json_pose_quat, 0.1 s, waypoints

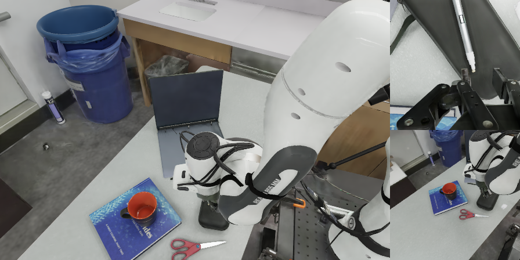R 428 -11 92, -6 -15 -99, -85 52 -3, 31. Camera 370 341 809, 20 -65 -73, -96 -29 0
{"arm": {"position": [0.428, -0.011, 0.092], "rotation": [0.062, 0.488, -0.869, 0.050], "gripper": 0.031}}

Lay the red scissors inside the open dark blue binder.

{"arm": {"position": [0.441, 0.038, 0.092], "rotation": [0.044, 0.411, -0.910, 0.034], "gripper": 0.040}}
